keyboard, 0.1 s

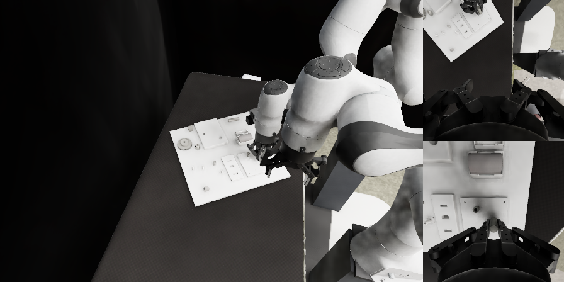R 192 846 663, 0 100 -1, 94 1 33, 15. L 190 585 388, 0 100 1, 97 0 -26, 85. Camera 890, 0 75 66, 100 0 0

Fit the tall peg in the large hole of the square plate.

R> x12 L> x4
